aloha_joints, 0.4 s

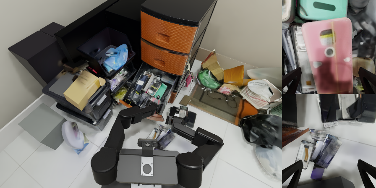R joints -41 40 69 -111 -53 -78 71, 401 -232 299, 30 -8 -95, -26 -97 0, 94. L joints 63 6 -100 44 79 33 -39, 594 -70 237, 52 -6 -85, -40 -90 -17, 98. Camera -103 17 1449, 57 3 -82, 4 -100 -1
[1.102, 0.109, -1.750, 0.763, 1.380, 0.582, -0.673, 0.98, -0.720, 0.706, 1.209, -1.939, -0.922, -1.361, 1.248, 0.94]

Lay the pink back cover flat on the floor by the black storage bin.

[1.083, 0.170, -1.772, 0.645, 1.367, 0.563, -0.672, 0.99, -0.720, 0.706, 1.209, -1.939, -0.922, -1.361, 1.248, 0.94]
